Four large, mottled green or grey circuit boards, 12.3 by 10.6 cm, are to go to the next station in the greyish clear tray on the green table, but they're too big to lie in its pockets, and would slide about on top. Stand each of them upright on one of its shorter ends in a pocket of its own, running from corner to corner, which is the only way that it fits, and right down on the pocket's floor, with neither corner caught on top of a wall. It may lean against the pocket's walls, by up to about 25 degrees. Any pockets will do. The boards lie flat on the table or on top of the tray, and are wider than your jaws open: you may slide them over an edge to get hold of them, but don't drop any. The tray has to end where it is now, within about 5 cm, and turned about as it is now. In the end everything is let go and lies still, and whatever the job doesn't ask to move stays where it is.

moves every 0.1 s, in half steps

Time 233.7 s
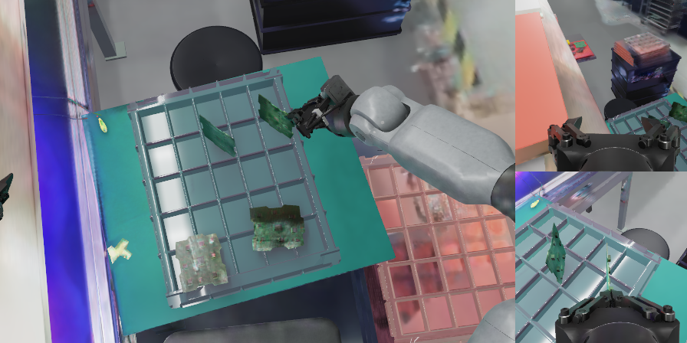C570 R516773380453580537561500579004e603666291 L412673313513559580598502482090e429619173

R501510503
R502512501
R502512501
R503512503
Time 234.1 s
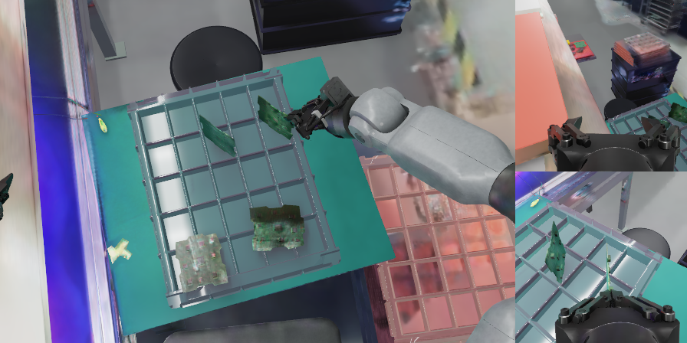C570 R516775380452580537561500579004e603666291 L412673313513559580598502482090e429619173

R503514503
R503510503
R504508501e491494503
R503510503e491496503
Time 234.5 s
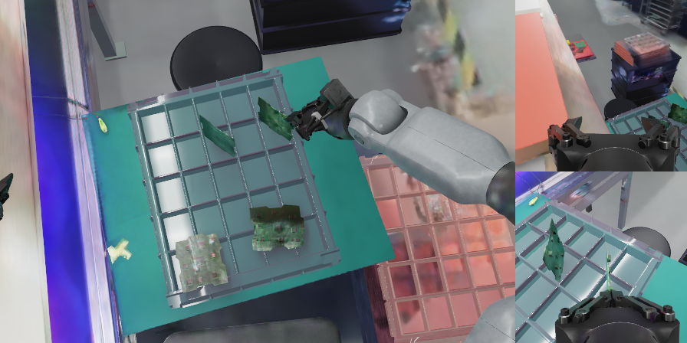C570 R516777381452580537561500579004e602667292 L412673313513559580598502482090e429619173

R502510501
R501510503
R502512501
R502512501
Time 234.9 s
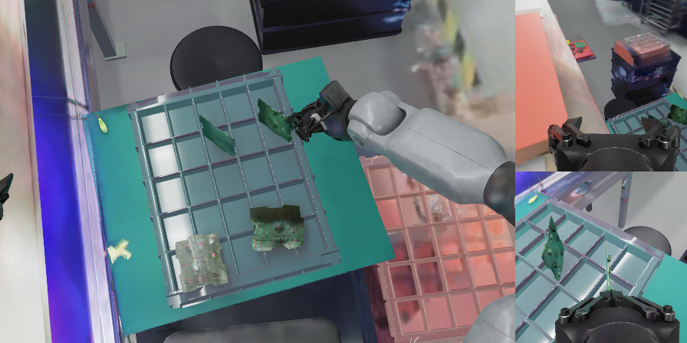C570 R516778380452580537561500579004e601667292 L412673313513559580598502482090e429619173

R502512501
R504512501
R503510503
R503510503
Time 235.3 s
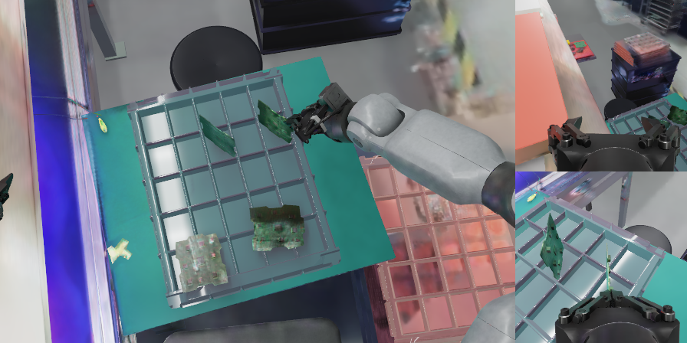C570 R516780381452580537561500579004e601668293 L412673313513559580598502482090e429619173

R501508503
R502508501
R504506501
R504504501
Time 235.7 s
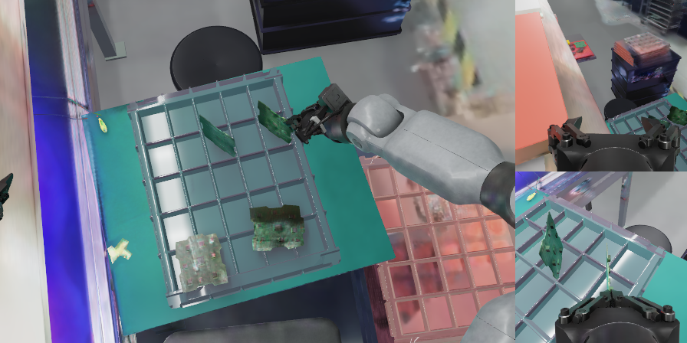C570 R516781381452580537561500579004e601668293 L412673313513559580598502482090e429619173

hold
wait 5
R502500501500500500514
R502498501500500500514
R508488494500500500516
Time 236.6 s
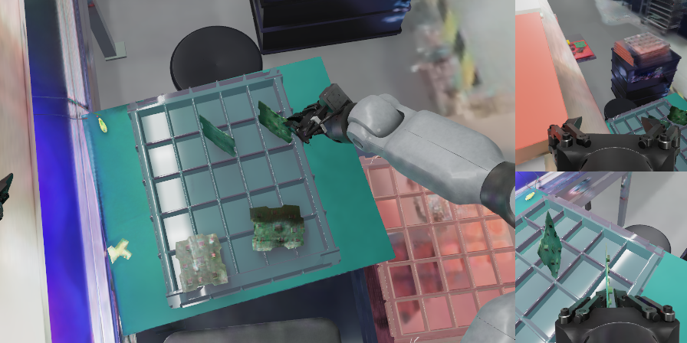C570 R517781381453580537561500579016e601668292 L412673313513559580598502482090e429619173

R512476489500500500508
R524450478
R533428471
R524418447509486499527
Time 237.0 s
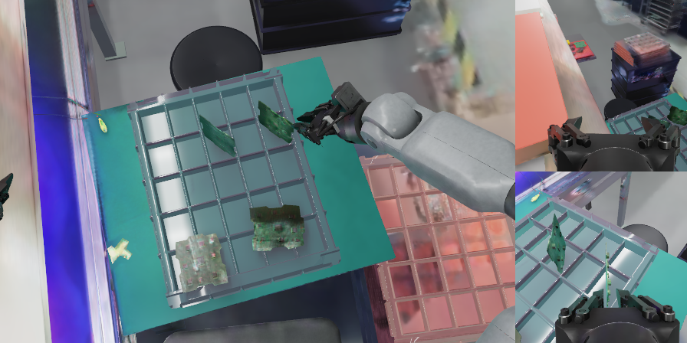C570 R522772376453580537560498580025e607663286 L412673313513559580598502482090e429619173

R513418422516472495527
R502452442509482497518
R499478483
R499496497
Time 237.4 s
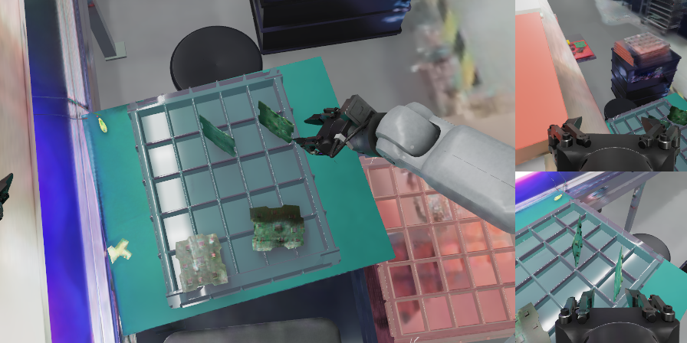C570 R523764367451579537551492585047e613658278 L412673313513559580598502482090e429619173

hold
R499498497
R499498497
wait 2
R503500499e503502499
R508506503505498497500e503500499
R516512508511494491500e500500500
R526518511513490485500e498498499
R529520514516488482500e497498501
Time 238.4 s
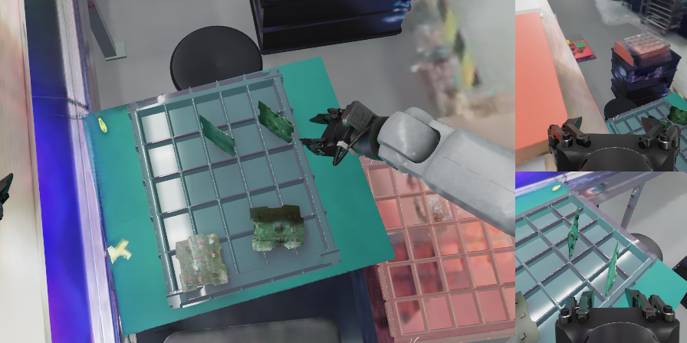C570 R527766369455579541546481587047e614658278 L412673313513559580598502482090e429619173

R532520517521486480500e497496501
R531522514524482478500e497496501
R532522513525478477500e496496501
R528520509527474475500e496494501
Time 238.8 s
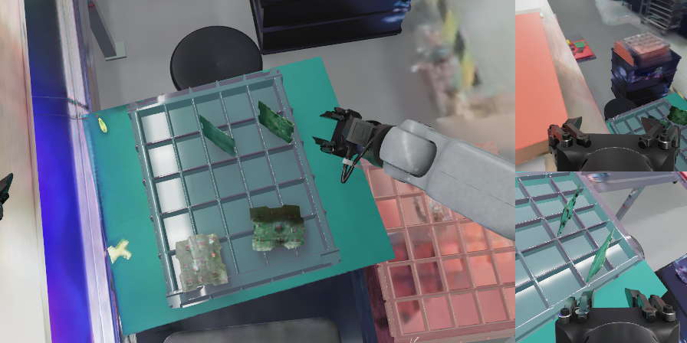C570 R534770373461578550528459587047e613658278 L412673313513559580598502482090e429619173

R522518505529470476500e496494501
R514518496527468475500e496494501
R508518490526464477500e496494501
R497516482526460479500e496494501
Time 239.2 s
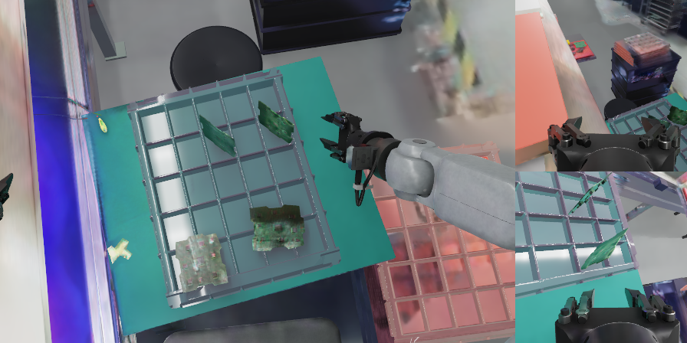C570 R536773372460573556497438578047e612657278 L412673313513559580598502482090e429619173

R493520470524458478500e496494501
R485522457521456482500e496494501
R480526445518456483500e496494501
R480528434516454484500e496494501
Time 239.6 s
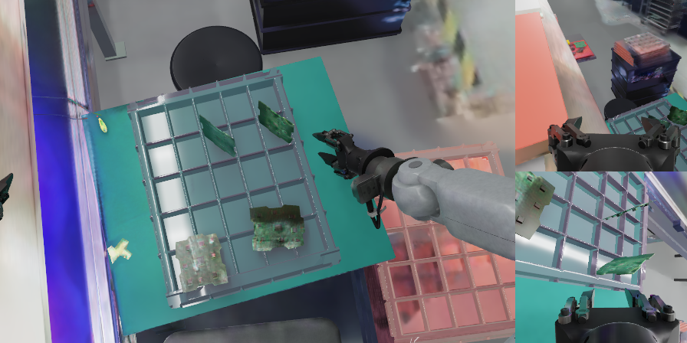C570 R533778363452569553465429561047e612656278 L412673313513559580598502482090e429619173

R477530423511452487500e496494501
R481530418508456488500e496494501
R484530415506458489500e496494501
R486532409503458492500e496494501
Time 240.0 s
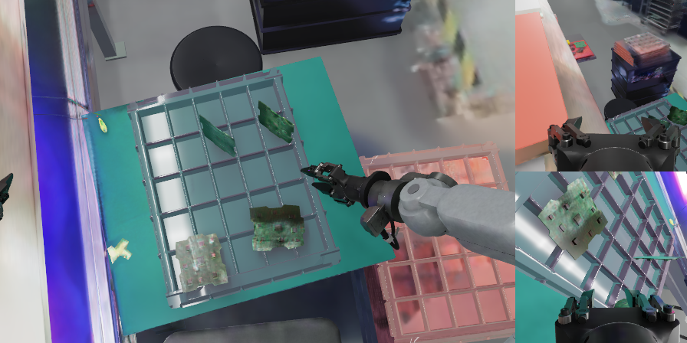C570 R529784345441571539442429540047e611654278 L412673313513559580598502482090e429619173

R491530411501460492500e496496501
R497530413498464493500e496496501
R498522422497470495500e496496501
R504520430497476495500e498496499
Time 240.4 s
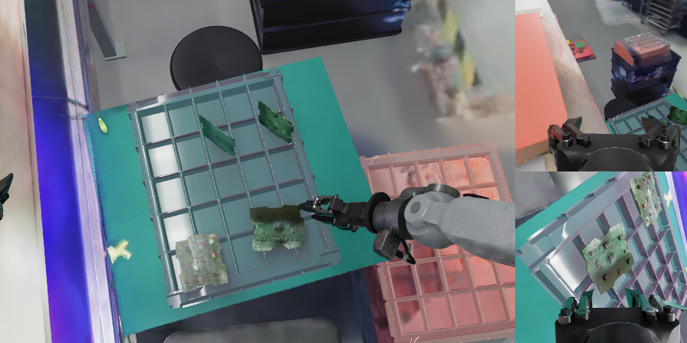C570 R528789328437574524431432525047e610654278 L412673313513559580598502482090e429619173

R502516442499480497500e498496499
R504512457499484497500e497498501
R502508473499490497500e497498501
R501502490e497500501
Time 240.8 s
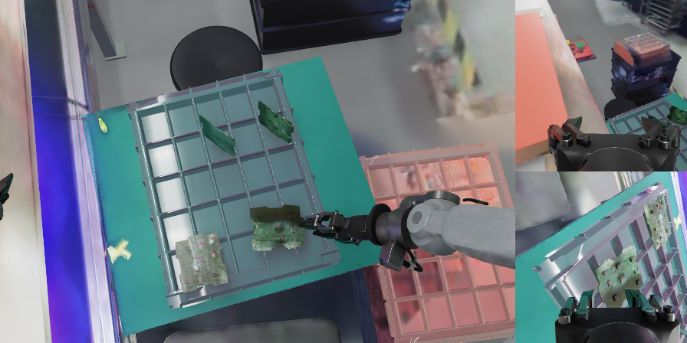C570 R529791321436575517428433518047e610653278 L412673313513559580598502482090e429619173

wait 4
R496504501
R496508501
R493508502
R494508504e515518499
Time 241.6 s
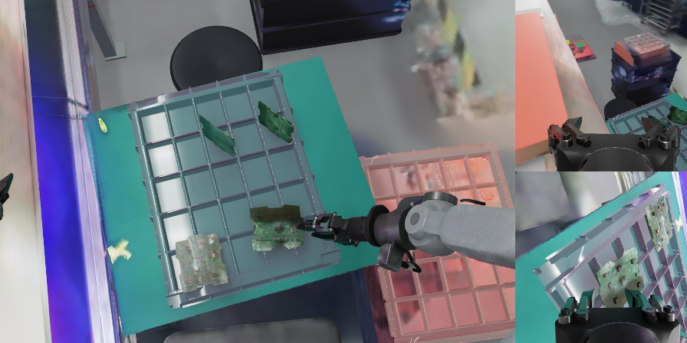C570 R528792321436575517427434518047e610654279 L412673313513559580598502482090e429619173

R494508504e520522496
R494508504
R494508504
R494508504
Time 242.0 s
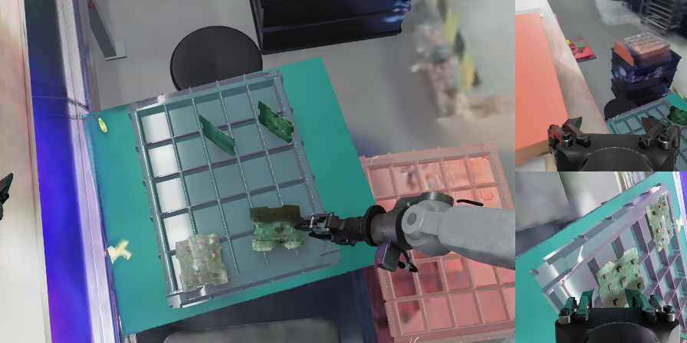C570 R527793321436575517428433518047e612657279 L412673313513559580598502482090e429619173

R494508504
R494510504
R496510505e505514504
R494508504e508514503
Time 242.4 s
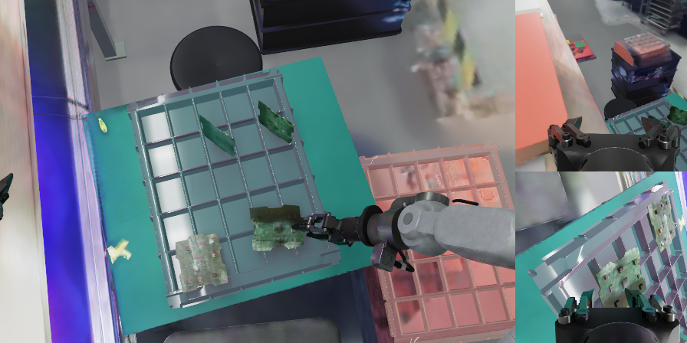C570 R526795321436575517427434518047e611658280 L412673313513559580598502482090e429619173

R494508504
R497508503
R497506503
R494506504
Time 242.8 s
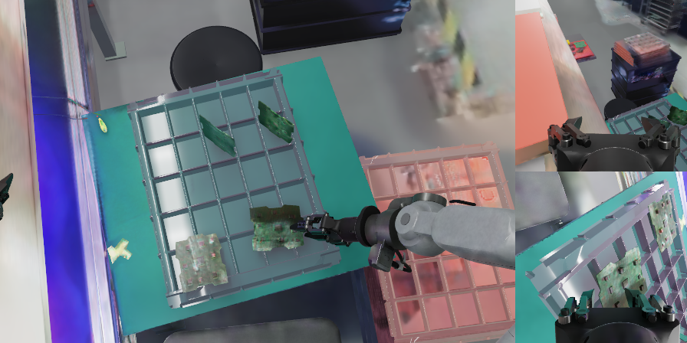C570 R525796321436575517428433518047e612660281 L412673313513559580598502482090e429619173

R492506506
R492506506
R492506506
R494508504
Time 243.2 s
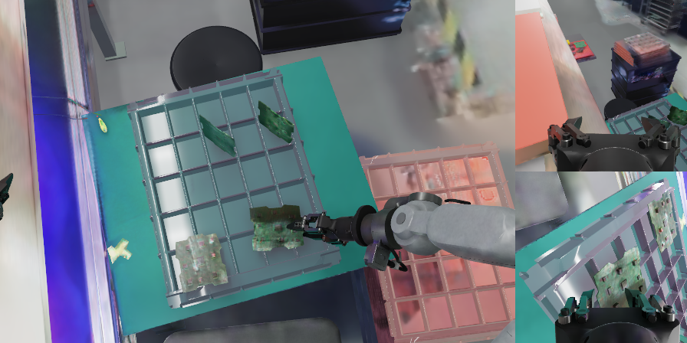C570 R523797322436575517428433518047e610661282 L412673313513559580598502482090e429619173

R494508504
R492508504
R492506506
R492506504
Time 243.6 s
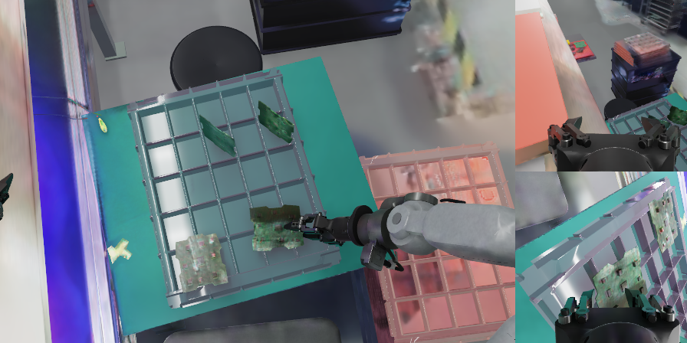C570 R521798322435575517428433518047e609662284 L412673313513559580598502482090e429619173

R494506504
R497504503
R501502504
R501502504
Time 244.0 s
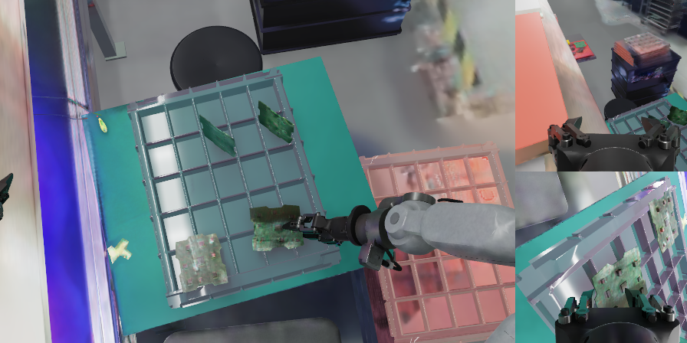C570 R521799322436575517428433518047e609662284 L412673313513559580598502482090e429619173

hold
hold
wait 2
R509494499500500500470
R516486497500500500470
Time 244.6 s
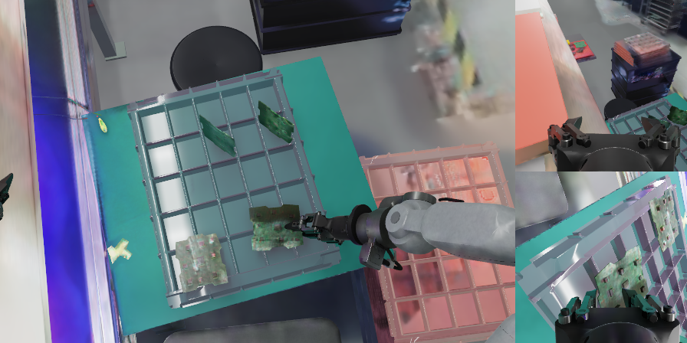C570 R522798323436575517428433518033e609662284 L412673313513559580598502482090e429619173

R511474497500502500475
R505470497500502500485
R501470498498500499485
R500470500499500497488
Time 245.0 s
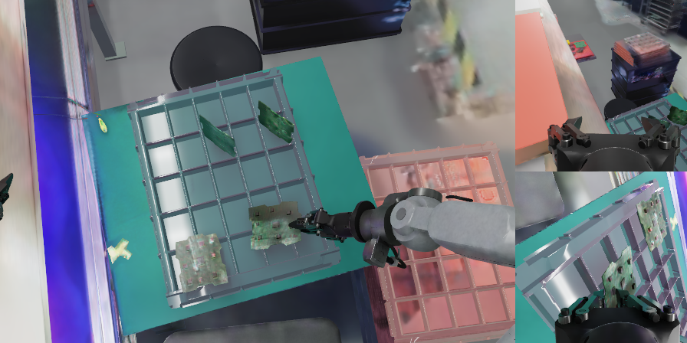C570 R521791323435574517428433518018e611658280 L412673313513559580598502482090e429619173

R497470501501500498489
R494470500501500498491
R490472499498500499492
R487470500498500499493
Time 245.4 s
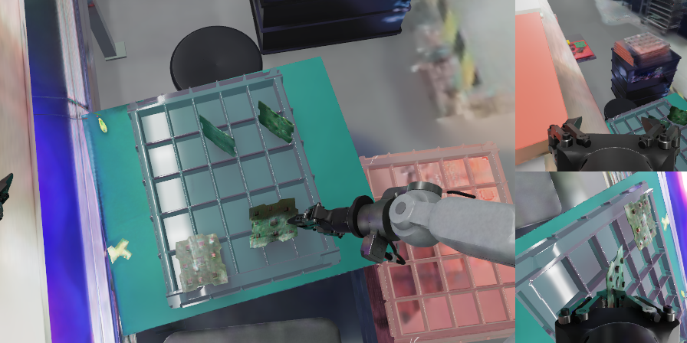C570 R519785324435574517428433519011e610654278 L412673313513559580598502482090e429619173

R482470503501500498489
R480472502501498498490
R479474501501498498493
R480478504501498498494
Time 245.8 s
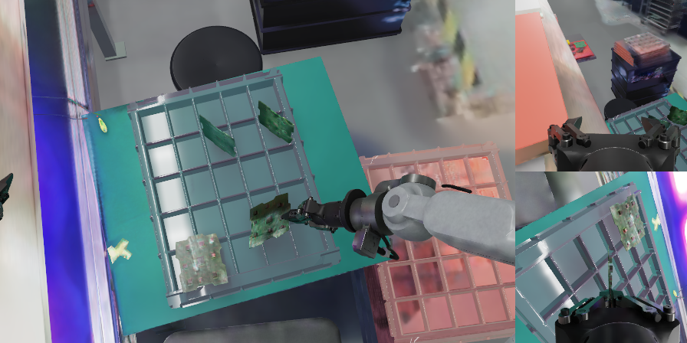C570 R515779325436575517428433519004e609650276 L412673313513559580598502482090e429619173

R487462500
R496446499
R494430511510488495500
R496426518521478488500
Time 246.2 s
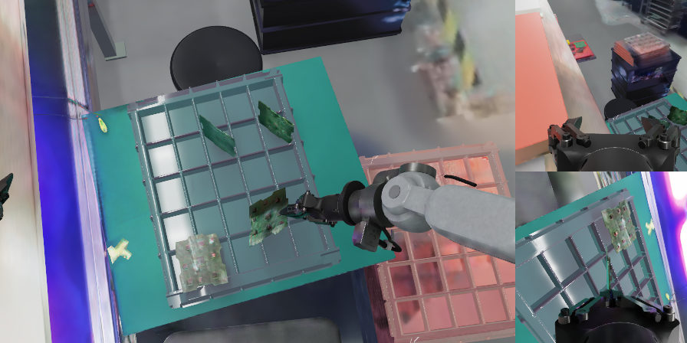C570 R514770325437576516424436512004e607643272 L412673313513559580598502482090e429619173

R494422525526474485497
R494420525527472483497
R496450520516484490497
R496478511507496498497
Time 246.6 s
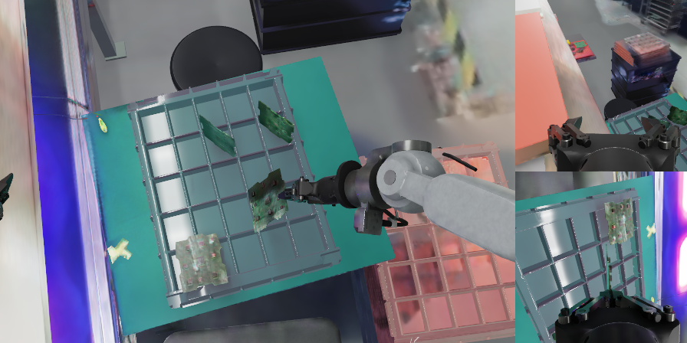C570 R513758329442579518419442493004e604636266 L412673313513559580598502482090e429619173

hold
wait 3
R503504499503496497497e497500501
R508514503509492492497e492498506
R511524504516484484497e484494510
